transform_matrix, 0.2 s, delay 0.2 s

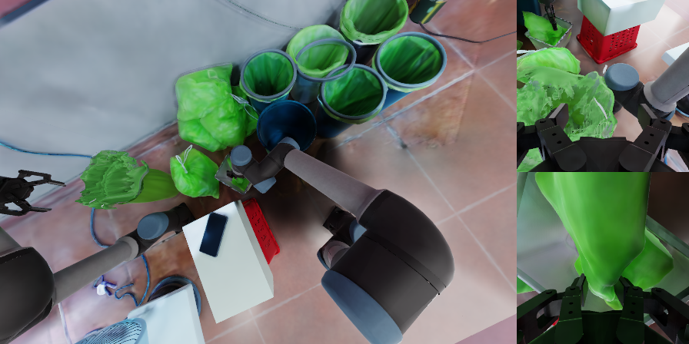R 249 78 127, -17 23 -96, 9 -96 -25, 32. L 139 669 454, -24 -67 -71, -97 15 18, 80. Camera 164 -107 895, 14 11 -98, 1 -99 -11
right matrix: 0.982 0.086 -0.169 0.249 0.125 -0.965 0.232 0.078 -0.143 -0.249 -0.958 0.127; gripper: 0.032
left matrix: 0.013 -0.971 -0.239 0.139 -0.728 0.155 -0.668 0.669 0.685 0.183 -0.705 0.454; gripper: 0.080

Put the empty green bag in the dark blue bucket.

right matrix: 0.980 0.101 -0.174 0.248 0.145 -0.955 0.258 0.081 -0.140 -0.278 -0.950 0.201; gripper: 0.000
left matrix: 0.014 -0.971 -0.238 0.139 -0.728 0.153 -0.668 0.669 0.685 0.183 -0.705 0.454
